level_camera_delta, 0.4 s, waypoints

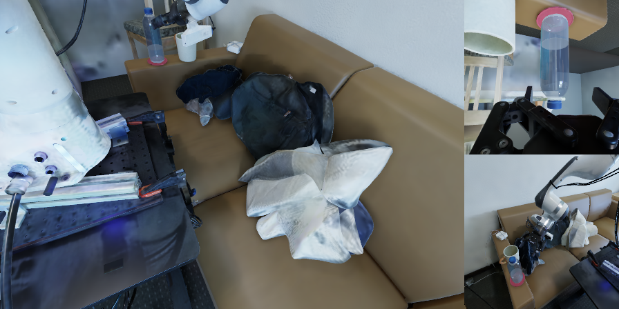R -256 294 937, -69 47 55, -63 -1 -78, 89. Camera 722, 4 74 67, 100 -5 0

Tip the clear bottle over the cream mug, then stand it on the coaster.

done
